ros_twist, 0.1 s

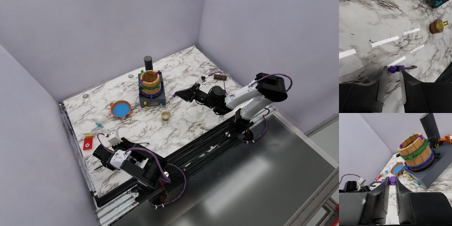R 288 -50 219, 86 48 19, 49 -65 -58, 13. L 233 292 33, 62 -60 -51, -30 -78 55, 27. Camera -183 311 940, 45 -29 -85, -54 -84 0

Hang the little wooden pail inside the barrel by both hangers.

right_twist: {linear: {x: 0.000, y: 0.000, z: 0.000}, angular: {x: 0.00, y: 0.00, z: 0.00}}
right_gripper: {position: 0.000}
left_twist: {linear: {x: 0.000, y: 0.000, z: 0.000}, angular: {x: 0.00, y: 0.00, z: 0.00}}
left_gripper: {position: 0.028}
